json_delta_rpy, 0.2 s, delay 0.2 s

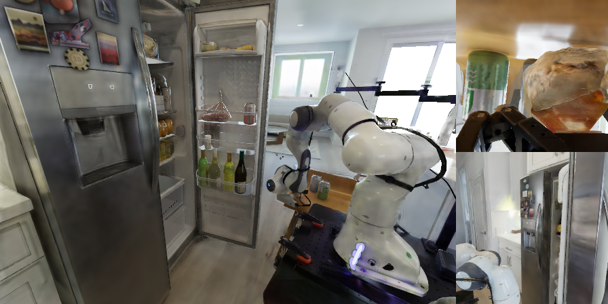R 316 -578 646, -31 -88 -35, 95 -30 -8, 82. Camera 80 633 1254, 55 -78 -30, -81 -58 2

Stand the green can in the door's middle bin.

{"arm": {"position": {"x": -0.1, "y": 0.4, "z": 0.0}}}
